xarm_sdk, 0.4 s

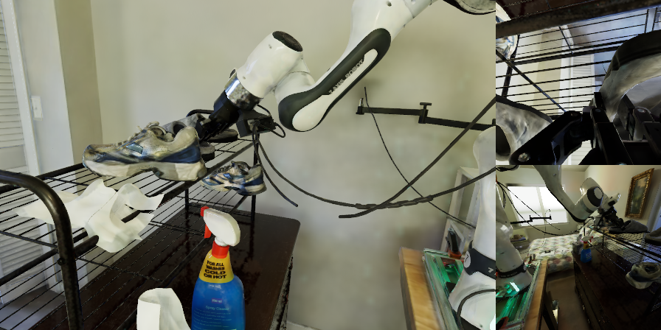R 698 -21 365, 69 -14 -71, 20 98 0, 21. Camera 294 678 529, 34 -90 -27, -93 -37 4
arm.set_servo_cartesian([698.0, -20.9, 365.3, 179.9, 44.8, 168.5])
arm.set_gripper_position(199)

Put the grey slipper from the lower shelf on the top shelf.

arm.set_servo_cartesian([698.3, -19.7, 365.3, 179.9, 44.7, 168.6])
arm.set_gripper_position(443)
